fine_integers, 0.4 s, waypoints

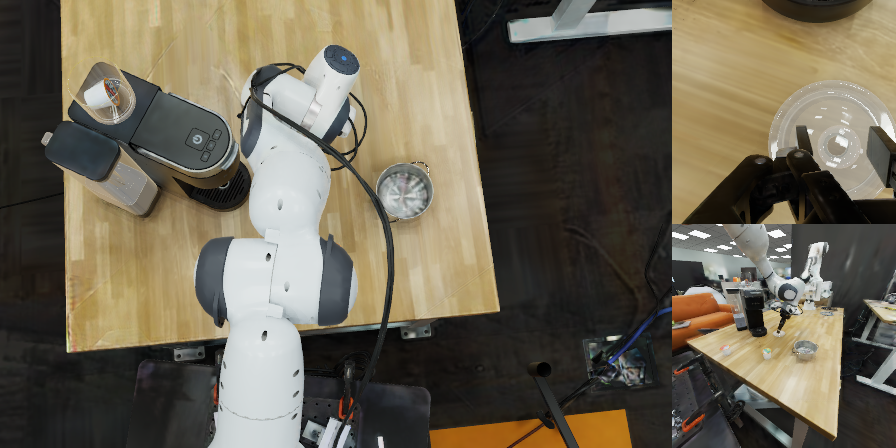R 656 58 35, -20 33 -92, 86 51 0, 43. Camera 192 -96 1471, 21 2 -98, 10 -100 0
65551,5796,3473,-13738,-24203,-2725,4332

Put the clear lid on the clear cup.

65630,5765,3305,-13910,-24242,-2725,27
